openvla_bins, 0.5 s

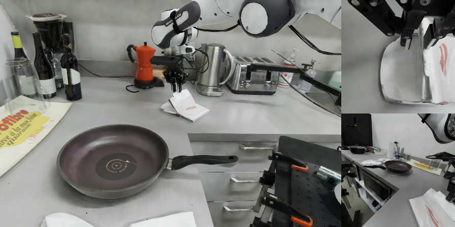R 29 -111 1047, 8 89 46, 82 20 -53, 24. Camera 466, 7 -89 -46

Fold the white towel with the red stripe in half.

137 99 108 127 128 128 187
